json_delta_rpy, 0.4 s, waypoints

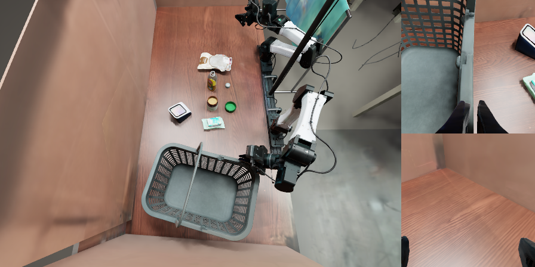R 178 -424 235, 70 -67 -26, -69 -72 -1, 88. L 256 474 311, 84 -20 -51, -22 -98 3, 4. Camera 411 651 1072, 1 -35 -94, -100 0 -1

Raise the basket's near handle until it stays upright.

{"right": {"position": {"x": 0.1, "y": 0.2, "z": -0.2}, "rotation": {"roll": 0.1, "pitch": 0.1, "yaw": 0.1}}, "left": {"position": {"x": 0.7, "y": 2.4, "z": -28.3}, "rotation": {"roll": 0.7, "pitch": 0.0, "yaw": -1.3}}}
